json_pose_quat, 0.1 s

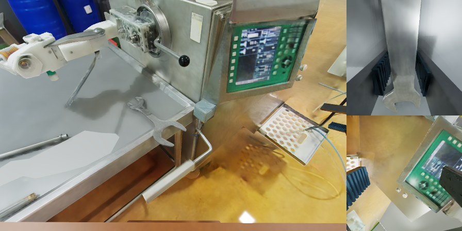R 418 -503 179, 79 37 -48, 15 65 74, 88. L 231 807 15, 8 -1 -100, 9 100 -1, 29. Base. Camera 60 -1 567, 69 0 -73, 0 -100 0
{"right": {"position": [0.418, -0.503, 0.179], "rotation": [0.379, 0.245, 0.826, 0.338], "gripper": 0.088}, "left": {"position": [0.231, 0.807, 0.015], "rotation": [0.040, 0.043, 0.998, -0.005], "gripper": 0.029}, "base": [0.000, 0.000, 0.000]}

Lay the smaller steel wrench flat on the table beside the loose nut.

{"right": {"rotation": [0.380, 0.245, 0.825, 0.338]}, "left": {"position": [0.231, 0.807, 0.013], "rotation": [0.039, 0.044, 0.998, -0.005], "gripper": 0.000}, "base": [0.000, 0.000, 0.001]}
